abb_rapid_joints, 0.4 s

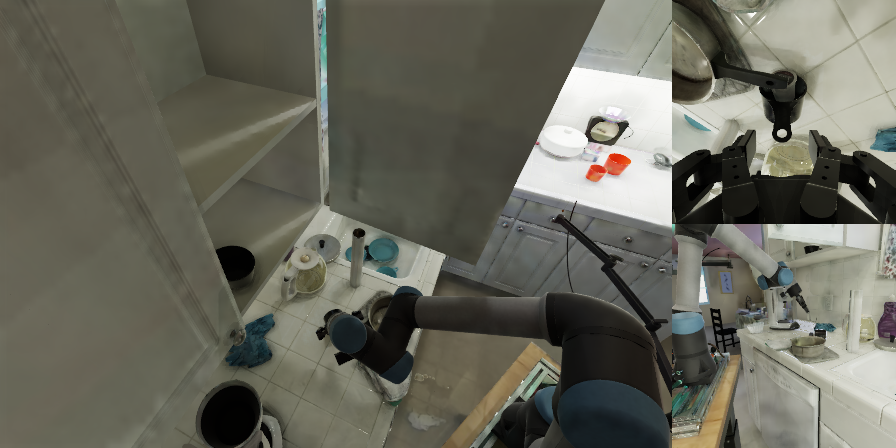R joints -156 -77 112 -145 -116 -147, 529 262 175, 46 -28 -84, 28 95 -16, 48. Camera 156 572 1096, 54 -44 -72, -63 -77 0
MoveAbsJ [-156.1,-76.7,111.6,-145.0,-116.3,-147.0], vmax, fine, tool0;
g_MoveTo 48.0;

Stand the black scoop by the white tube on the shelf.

MoveAbsJ [-159.0,-71.0,112.4,-152.4,-115.0,-149.4], vmax, fine, tool0;
g_MoveTo 47.7;
